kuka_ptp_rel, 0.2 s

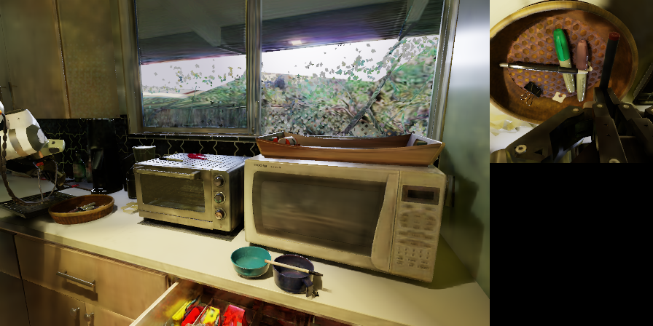R joints 51 33 -3 -82 -14 139 49, 563 586 148, 38 19 -91, -15 98 14, 7. Camera 33 -602 438, 86 48 -18, 48 -87 -1

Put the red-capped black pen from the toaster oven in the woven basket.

PTP_REL {A1 0.15, A2 0.83, A3 -0.01, A4 0.70, A5 -0.07, A6 0.09, A7 0.25}
GRIP(0.0)
